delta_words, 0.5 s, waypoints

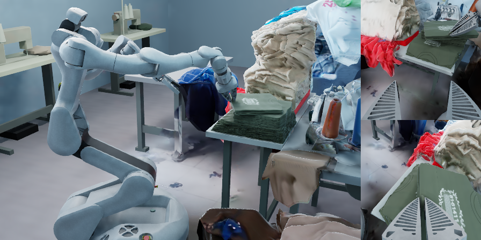R 265 634 2049, 30 76 57, 92 -38 2, 9. L -15 624 2211, 76 65 -1, -2 1 -100, 119. Base. Camera 806, 0 34 94, 100 0 0

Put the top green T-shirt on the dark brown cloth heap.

R near 2 tipaway 0 close 9 L right 0 tipaway 0 close 1 B500500500
